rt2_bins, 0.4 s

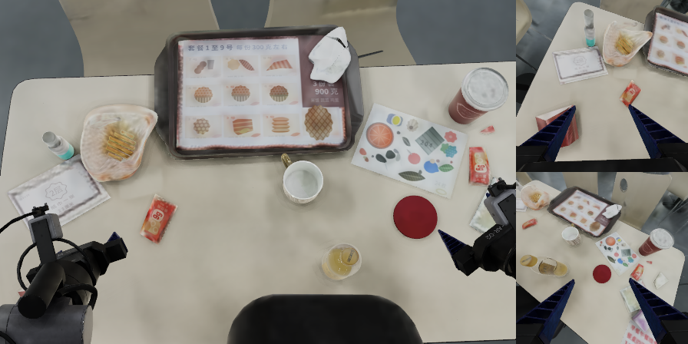R 291 -323 232, 55 38 -74, 58 -81 2, 103. L 259 336 127, 55 8 -83, 31 -95 11, 103. Camera 138 24 1134, 25 0 -97, -1 -100 0

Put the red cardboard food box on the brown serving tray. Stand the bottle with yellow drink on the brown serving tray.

0 93 127 124 123 142 148 0 81 201 138 121 182 189 0
